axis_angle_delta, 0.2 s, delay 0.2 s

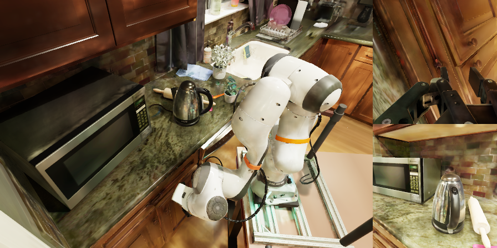R 413 142 -30, 39 -48 -79, -34 72 -60, 34. Camera 344 591 843, 6 -72 -69, -100 -9 0

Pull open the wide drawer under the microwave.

position: 4.5 1.5 -4.3; rotation: -0.67 -0.31 0.67 19.0; gripper: 3.4
